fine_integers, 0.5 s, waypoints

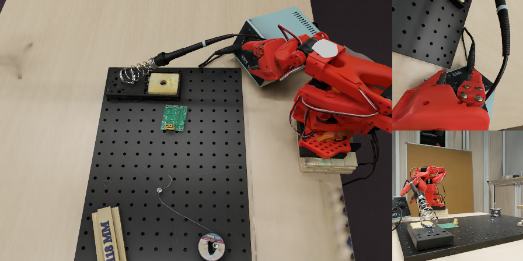R 122 -127 84, 44 -44 -78, 33 -73 60, 32. Camera 192 279 573, 4 -45 -89, -100 -6 -2
12178,-12711,8429,24463,6180,4480,3248

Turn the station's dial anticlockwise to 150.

10689,-13156,6889,24701,5181,4148,3183
